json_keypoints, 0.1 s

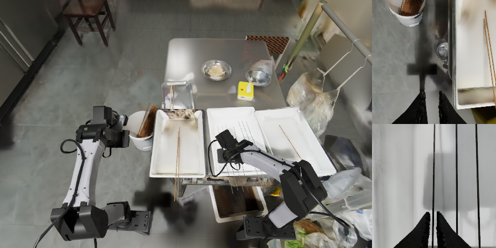R 299 -133 51, 33 3 -94, 10 -99 0, 10. L 281 315 215, 40 -14 -90, -2 -99 15, 18. Camera -105 41 951, 55 3 -84, 5 -100 0
{"right": {"points": [259.5, -136.5, 164.3, 297.8, -117.9, 51.0, 300.8, -147.9, 51.2]}, "left": {"points": [232.3, 331.8, 323.1, 280.3, 295.9, 217.4, 281.0, 333.6, 211.8]}}

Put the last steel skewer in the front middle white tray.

{"right": {"points": [258.8, -137.7, 166.0, 296.6, -109.7, 53.0, 301.4, -158.0, 53.0]}, "left": {"points": [232.5, 331.6, 323.1, 280.4, 296.0, 217.3, 281.1, 333.1, 211.8]}}
